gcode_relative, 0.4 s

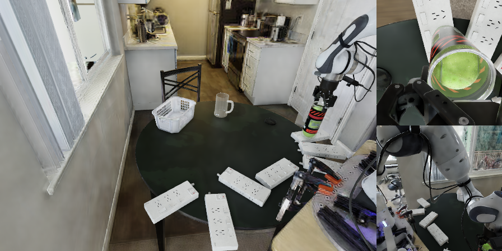R 396 -498 219, 0 0 -100, -83 56 0, 75. Camera 56 644 738, 66 -51 -55, -60 -80 1

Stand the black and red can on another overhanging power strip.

G91 G1 X-34.5 Y43.4 Z23.0 A-0.1 B0.1 C10.0 S35.3
